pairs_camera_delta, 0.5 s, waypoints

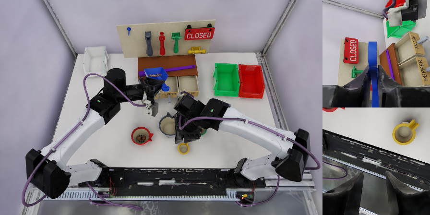R 78 127 818, -32 34 89, 94 2 34, 36. L 3 -88 778, 95 -14 27, -4 81 58, 9. Camera 957, -3 -49 -87

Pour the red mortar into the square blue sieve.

R: position x=-49 y=+37 z=+4 rotation rx=+11.2 ry=-1.8 rz=-5.1 grip=+1 | L: position x=+19 y=-47 z=-3 rotation rx=+11.1 ry=+9.7 rz=+5.1 grip=-9
